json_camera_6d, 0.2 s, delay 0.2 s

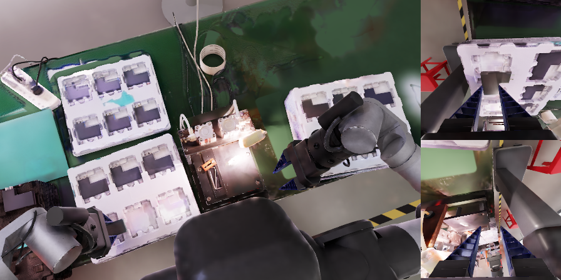R 185 106 913, -41 48 78, 26 88 -41, 46. L -267 243 923, 12 21 97, -34 -91 24, 38. Camera 1085, 0 -26 -97
{"right": {"position": [0.185, 0.106, 0.913], "rotation": [0.877, -0.036, 0.479, 0.258, 0.876, -0.407], "gripper": 0.046}, "left": {"position": [-0.267, 0.243, 0.923], "rotation": [-0.932, 0.362, 0.032, -0.345, -0.908, 0.240], "gripper": 0.038}}

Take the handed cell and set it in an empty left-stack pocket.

{"right": {"position": [0.246, 0.086, 0.921], "rotation": [0.889, -0.026, 0.458, 0.235, 0.883, -0.406], "gripper": 0.045}, "left": {"position": [-0.276, 0.251, 0.927], "rotation": [-0.932, 0.362, 0.029, -0.345, -0.908, 0.239], "gripper": 0.022}}
